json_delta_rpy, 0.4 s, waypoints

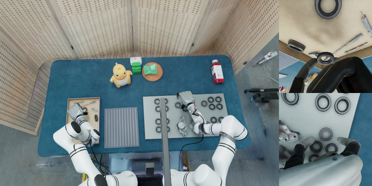R 465 -242 72, -1 10 -99, 99 15 0, 54, tips 24 92 124, 19 137 143, -2 80 88, -16 86 79, -35 85 78. L 439 401 65, 40 -30 -87, 61 80 0, 36, tips -9 89 122, 5 120 152, 10 74 84, 22 85 73, 39 88 65. Camera 58 49 1342, 36 -2 -93, -4 -100 0

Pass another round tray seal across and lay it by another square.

{"right": {"position": {"x": -3.4, "y": 4.6, "z": 12.2}, "rotation": {"roll": 1.6, "pitch": 0.0, "yaw": 1.1}, "grip": 0.64, "thumb": {"thumb_x": 0.3, "thumb_y": -2.1, "thumb_z": 2.3}, "index": {"index_x": 0.4, "index_y": 3.1, "index_z": 0.2}}, "left": {"position": {"x": -0.3, "y": -13.4, "z": 16.9}, "rotation": {"roll": -4.9, "pitch": -0.6, "yaw": 2.2}, "grip": 0.33}}
